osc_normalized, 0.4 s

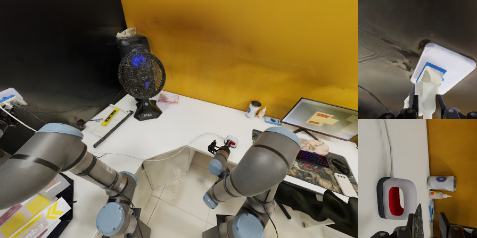R 497 -336 145, 80 -50 -34, 29 -18 94, 37. L 382 906 482, 89 45 -5, -14 38 91, 25. Camera -73 11 965, 69 3 -73, 6 -100 2

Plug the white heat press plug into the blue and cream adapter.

[0.000, 0.000, 0.000, 0.000, 0.000, 0.000, 0.17, 0.000, 0.004, 0.003, 0.000, 0.000, 0.000, -0.24]
